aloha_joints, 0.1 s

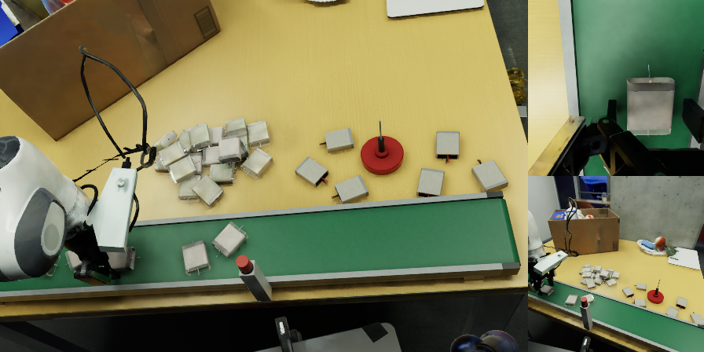R joints 48 38 -23 -124 34 155 -89, 504 203 56, 0 0 -100, -100 7 0, 64. Camera 109 -225 871, 53 16 -84, -6 -97 -22
[0.843, 0.662, -0.400, -2.160, 0.598, 2.707, -1.545, 0.72]

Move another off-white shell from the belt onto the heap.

[0.843, 0.663, -0.400, -2.160, 0.598, 2.707, -1.545, 0.68]
